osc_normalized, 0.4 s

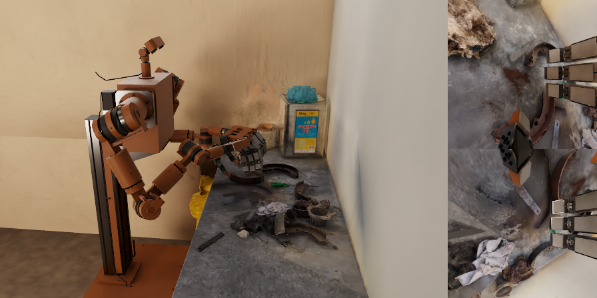R 395 6 125, 10 -24 -97, -99 -16 -6, 73, tips -132 -44 139, -175 -128 132, -152 -157 129, -126 -181 117. L 416 253 87, 3 11 -99, 97 24 6, 67, tips -132 55 132, -159 130 128, -135 158 127, -110 183 115. Camera 511 -1715 871, -9 93 -34, 99 10 0

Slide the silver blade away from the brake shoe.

[-0.003, 0.088, -0.038, -0.022, -0.005, 0.012, -0.27, 0.000, 0.000, 0.000, 0.000, 0.000, 0.000, 0.000, 0.000, 0.000, 0.000, 0.000, 0.000, -0.016, 0.021, 0.005, -0.019, 0.005, 0.070, -0.09, 0.000, 0.000, 0.000, 0.000, 0.000, 0.000, 0.000, 0.000, 0.000, 0.000, 0.000, 0.000]
